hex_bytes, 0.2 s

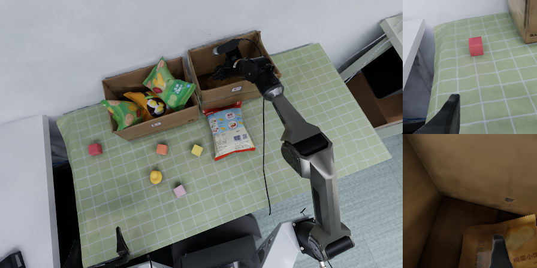R 78 647 438, -36 78 52, 85 4 53, 39. L -284 584 -141, -31 36 88, 95 18 27, 100. Camera 763, 0 97 26, 100 0 0

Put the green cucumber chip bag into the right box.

8028007FC8008008009AD800800800800800800000
